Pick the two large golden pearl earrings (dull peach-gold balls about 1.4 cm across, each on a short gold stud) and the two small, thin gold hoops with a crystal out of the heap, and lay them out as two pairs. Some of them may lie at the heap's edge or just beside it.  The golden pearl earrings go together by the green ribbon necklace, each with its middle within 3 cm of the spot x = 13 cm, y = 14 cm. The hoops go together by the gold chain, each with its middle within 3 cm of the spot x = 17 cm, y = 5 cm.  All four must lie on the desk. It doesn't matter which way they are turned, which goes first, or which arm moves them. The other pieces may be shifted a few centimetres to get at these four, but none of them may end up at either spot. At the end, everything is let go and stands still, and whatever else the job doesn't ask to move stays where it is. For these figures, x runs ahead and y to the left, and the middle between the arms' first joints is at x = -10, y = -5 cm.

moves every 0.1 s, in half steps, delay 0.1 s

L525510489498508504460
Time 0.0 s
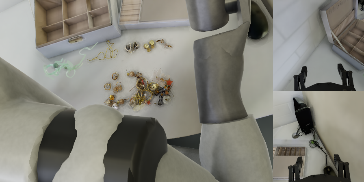C561 R495645382505555583600499495072e495639253 L327652388544559568583501445073e316628267

L553518479496516508460
L567524472495520510461
L567524472495520510480
L566524470495520512491
L566524470495520512500e482482495
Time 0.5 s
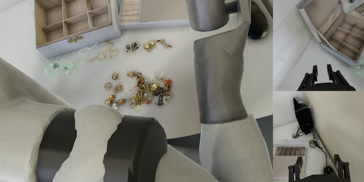C561 R495645382505555583600499495072e495639253 L340657383548564559575505434023e315627266

L566524470495522510500
L566524470495522510500
L565524472495520510500
L566524470495520510500
L566524470495520510500
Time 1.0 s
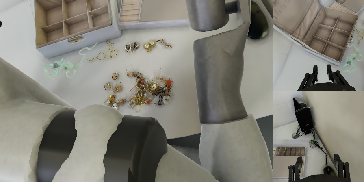C561 R495645382505555583600499495072e495639253 L357663376551572548561508421022e311624267

L567522472495520510500
L567522474497520510500
L567522474497520510500
L567522472495520510500
L565522474495522510500
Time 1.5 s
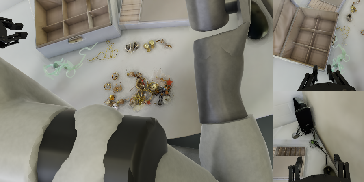C561 R495645382505555583600499495072e495639253 L373669369551578535546510412022e308623273

L565520474497522510500
L565522474497520510500
L567522472497520510500
L567520474497520510500
L567520474495520510500
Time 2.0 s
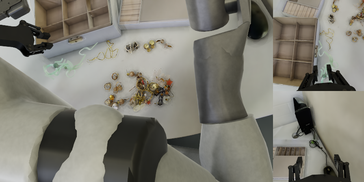C561 R495645382505555583600499495072e495639253 L389675362549584523529509405022e308624285

L565522474495520510500
L565522476497520510500
L567522474497520510500
L567522474495520510500
L567522474494522508500
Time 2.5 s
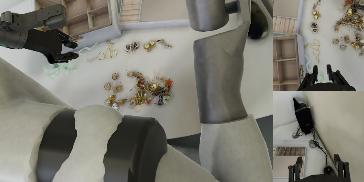C561 R495645382505555583600499495072e495639253 L404681355543590512512507401022e314628300

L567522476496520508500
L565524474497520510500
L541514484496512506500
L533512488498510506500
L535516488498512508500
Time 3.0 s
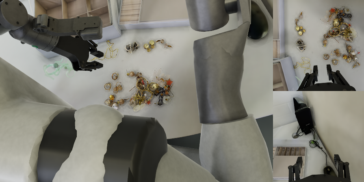C561 R495645382505555583600499495072e495639253 L418686350538593503497504400022e324631312

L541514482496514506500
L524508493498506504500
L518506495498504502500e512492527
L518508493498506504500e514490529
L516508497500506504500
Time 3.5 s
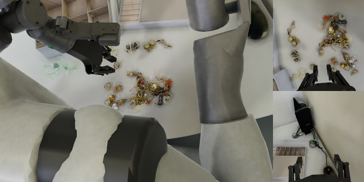C561 R495645382505555583600499495072e495639253 L425689347534594498489501401022e330631319

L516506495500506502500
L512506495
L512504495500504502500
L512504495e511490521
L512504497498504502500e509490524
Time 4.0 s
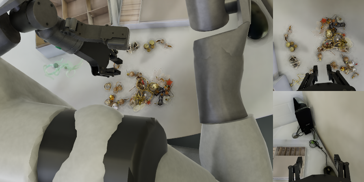C561 R495645382505555583600499495072e495639253 L428690345532595496485501401022e333631322

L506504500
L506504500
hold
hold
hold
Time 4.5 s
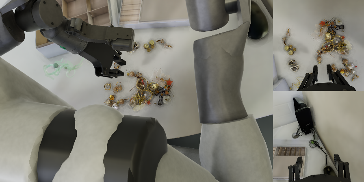C561 R495645382505555583600499495072e495639253 L430691345531595495484500401022e335630325

hold
L502504502
L502508502
L504510502
L504512500
L504512500
L504512498
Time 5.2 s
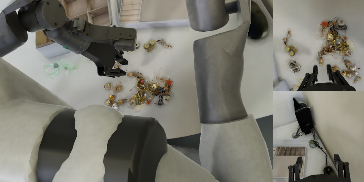C561 R495645382505555583600499495072e495639253 L431693346531595495484500401022e336631325

L504512500
L504512498e506498506
L504512500e504498506
L502512502
L502512502
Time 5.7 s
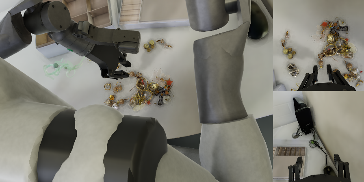C561 R495645382505555583600499495072e495639253 L432696346531595495484500401022e337631325

L504510500
L504510498
L502510498
L500512498
L500514498
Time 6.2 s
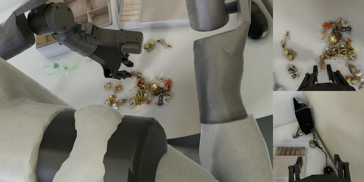C561 R495645382505555583600499495072e495639253 L432698346531595495484500401022e338632324

L500512498
L500512498
L500510498
L500508498
L500508498
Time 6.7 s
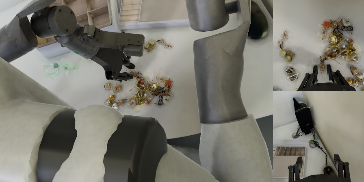C561 R495645382505555583600499495072e495639253 L432700346531595495484500401022e338632323

L500508498
L500508498
L500508498
L500506498
L500506498
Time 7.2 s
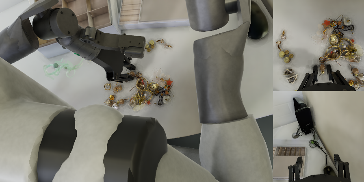C561 R495645382505555583600499495072e495639253 L432702346531595495483500401022e338633323

L500506500e507508490
L500500500
L500500500
hold
hold
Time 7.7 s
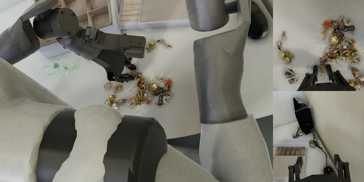C561 R495645382505555583600499495072e495639253 L433702346531595495483501401022e339634322

hold
hold
L498500500500500500488
L498500500500500500488
L500500500502500500493
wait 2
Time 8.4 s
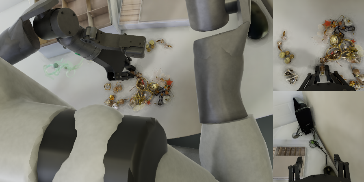C561 R495645382505555583600499495072e495639253 L433702346531595496483501401013e339634322

hold
L500490500
L500478500500500502500
L500462502
L502450504
L500466504
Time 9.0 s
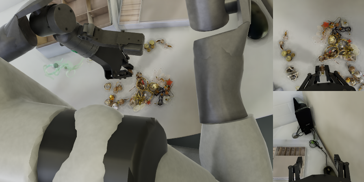C561 R495645382505555583600499495072e495639253 L432697346530595495484500401013e338632323

L502488502
hold
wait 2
L474498495500510500500
L447498491500520500500
L432498494500522500500
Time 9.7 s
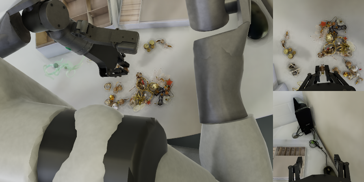C561 R495645382505555583600499495072e495639253 L429694345530595494479501402013e335630325

L433498492500522500500
L433498490500522502500
L433498490500522502500e442452505
L433496490500522500500e442448505
L432498496502522500500
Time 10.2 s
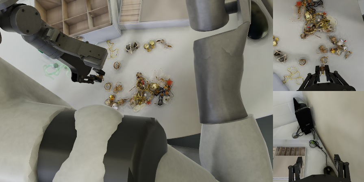C561 R495645382505555583600499495072e495639253 L413694342528595487460500409013e320621324

L433500492502524500500
L433500488500524502500
L431500488500522502500
L433502492500522500500
L431504490500522500500e461450488
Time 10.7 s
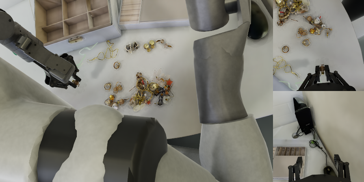C561 R495645382505555583600499495072e495639253 L396694340525595483441501419013e308610322

L431504486500522500500e463450488
L437516491500522502500
L446528493500520502500
L468522496500512500500
L484522497500512500500
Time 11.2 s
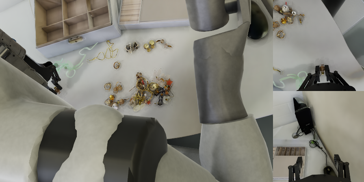C561 R495645382505555583600499495072e495639253 L382697338522595478427501431013e302602319

L494526498500520500500
L498524498498514500500
L502514500
L502506500500500500508
L502502500500500500508e500494508
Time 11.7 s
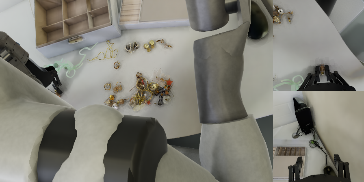C561 R495645382505555583600499495072e495639253 L380702337519595476421500438013e303604319

L502500500500500500506e500494508
hold
hold
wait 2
L500488500
L500476500
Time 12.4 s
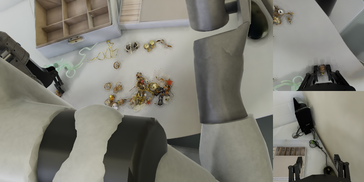C561 R495645382505555583600499495072e495639253 L380702337519595476421500438020e303603320

L500462502
L500452504
L500468504
L500488504
hold
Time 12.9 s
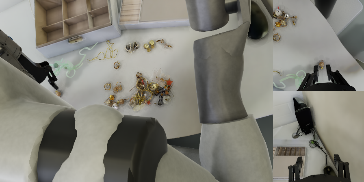C561 R495645382505555583600499495072e495639253 L380694337519595476421500438020e302600320

hold
L528500502506500504508
L554502505513498509508
L574500502513500509506
L574500500513500509500
L574502502513500509500
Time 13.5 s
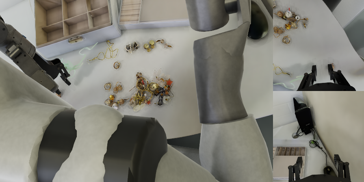C561 R495645382505555583600499495072e495639253 L389694339513598484423500436028e308606325

L574502500511502509500e571518560
L544502502506502504500e545494550
L534500506508502504500
L534502506508498508500
L546502501508500508500
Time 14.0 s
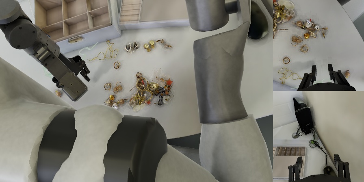C561 R495645382505555583600499495072e495639253 L402695340506600493423500436028e321609336

L526502503506502504500e538486536
L520502499504502502500e532476536
L516500507506500506500
L522500503
L518502503502502502500
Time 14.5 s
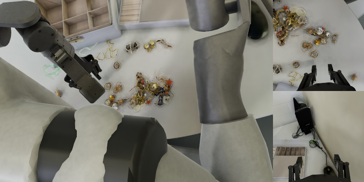C561 R495645382505555583600499495072e495639253 L409695340503600497424500435028e331608343

L514502503504500502500e529478524
L512502501e532472528
L510500505504502504500
L510502503
L512502501502500502500
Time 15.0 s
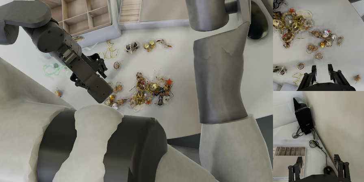C561 R495645382505555583600499495072e495639253 L413695341501600499424500435028e336605347

L506502502e517486513
Le513486511
L498500504
hold
hold
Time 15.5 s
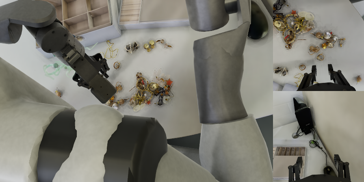C561 R495645382505555583600499495072e495639253 L414695341500600500424500435028e339604349

hold
L504512498
L508522496
L504530494
L500532494e514506501
L500526494e512500503
L500518498
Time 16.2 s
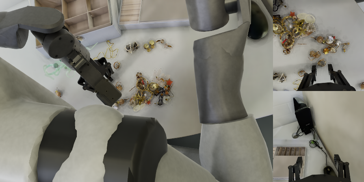C561 R495645382505555583600499495072e495639253 L414700340501600500424501435028e341605349

L500512500
L500510498
L500510496
L500508496
L500506496500502502484
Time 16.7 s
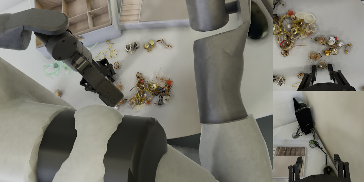C561 R495645382505555583600499495072e495639253 L415703341500600501424501435028e342606349

L500504494500502502484
L500504496500502500489
L500502498500500500494
L500502498500500500494
L498502498498500500494
L498490498498500500504
L500480498
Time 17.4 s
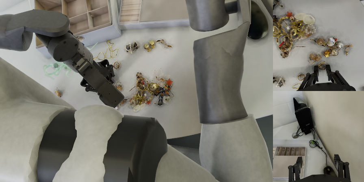C561 R495645382505555583600499495072e495639253 L415703340500600501423500436019e342605349

L500460500
L502444502
L502462504
L502484504e500484508
Le502490506
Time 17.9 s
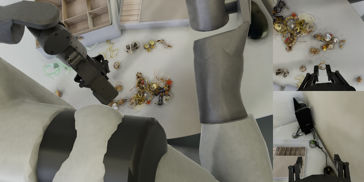C561 R495645382505555583600499495072e495639253 L414695340500600500423500436019e341601351

L500498504
hold
hold
L482498507500514500500
L461496514500526500500
L447498519502530500500
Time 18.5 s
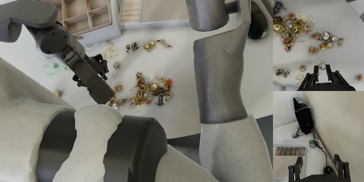C561 R495645382505555583600499495072e495639253 L413695341500600500419500441019e340599351

L447500519502532500500
L459518514500532502500
L471534512500530502500e496484502
L482536507500530502500
L490528505500532502500
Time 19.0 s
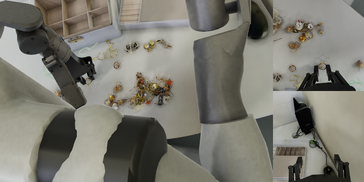C561 R495645382505555583600499495072e495639253 L403699344500600500406500466019e333593351

L498518502500520500500
L498514502
L500508502500500500514
L500504498500500500510
L500500498500500500506
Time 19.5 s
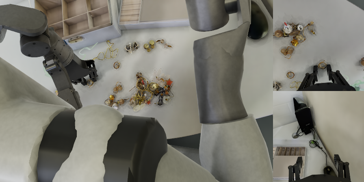C561 R495645382505555583600499495072e495639253 L402702345500600501403500477025e335593351

hold
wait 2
L500490498
L500478498
L500460502
L500450506
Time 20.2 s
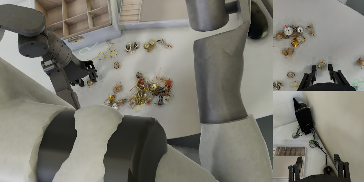C561 R495645382505555583600499495072e495639253 L402700343499600500403499477029e334592352

L502466506
L502488506
hold
hold
L519498511500514500500
L535500522500526500500
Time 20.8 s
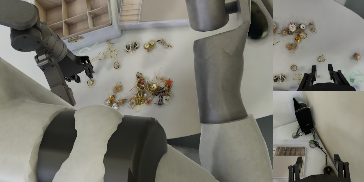C561 R495645382505555583600499495072e495639253 L403695344500600500402500479029e334589352

L548500529502532500500
L546500530502532500500
L543498526500530500500
L535498524502524500500
L529498522502520500500
